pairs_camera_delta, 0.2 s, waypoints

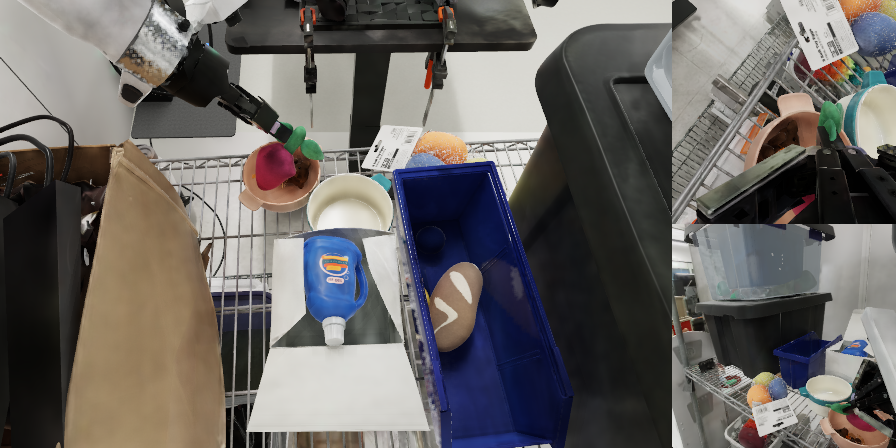R -79 -133 589, 67 38 63, 51 38 -77, 1. Camera 571, 1 -45 -89

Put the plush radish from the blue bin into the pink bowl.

position x=+0 y=+0 z=+1 rotation rx=+0.1 ry=+0.4 rz=-0.1 grip=-1
